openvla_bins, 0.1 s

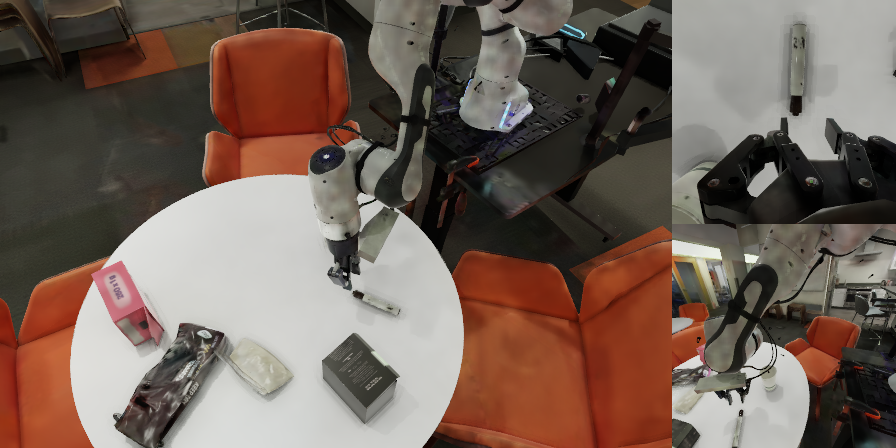R 36 126 1075, 16 72 68, -43 67 -61, 44. Camera 972, 1 -65 -76

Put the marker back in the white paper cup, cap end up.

126 127 128 124 133 123 128
